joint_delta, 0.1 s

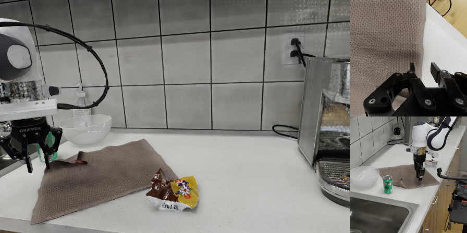R joints 15 1 1 -148 0 149 -22, 423 126 68, -1 0 -100, -59 81 0, 37. Camera -25 -343 322, 94 22 -26, 21 -98 -6

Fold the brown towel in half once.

R501501500501504503496501
